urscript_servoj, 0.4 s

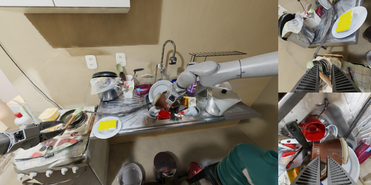R joints 61 -54 -128 -116 -18 -17 50, 646 -195 105, 54 1 -84, 50 80 33, 17. L joints 107 41 -52 -115 0 -14 -44, 427 461 98, 78 -28 -56, -62 -38 -69, 35. Base. Camera 53 26 567, 83 0 -55, -1 -100 -1
servoj([1.0693, -0.9461, -2.2320, -2.0194, -0.3147, -0.2961, 0.8696]) # right
rq_move(219) # right
servoj([1.8743, 0.7191, -0.9162, -2.0091, -0.0084, -0.2360, -0.7619]) # left
rq_move(181) # left
set_base([0.000, 0.000, 0.0000])

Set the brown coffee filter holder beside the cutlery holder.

servoj([1.0372, -0.9004, -2.2612, -2.0561, -0.3414, -0.4810, 0.9431]) # right
rq_move(194) # right
rq_move(177) # left
